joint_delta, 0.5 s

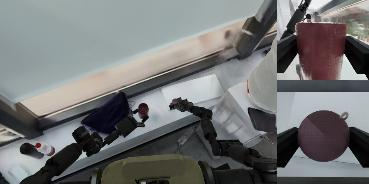R joints -70 90 94 -42 20 32 -36, 590 -255 31, 52 17 -84, 31 -95 -1, 66. L joints -128 -110 -32 -30 -1 77 -23, 469 -7 200, 59 -80 -8, 81 59 0, 66. Camera -15 33 1518, 43 -1 -90, -7 -100 -2

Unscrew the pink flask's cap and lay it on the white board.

R501500500503501498499512 L500499499502499502500487
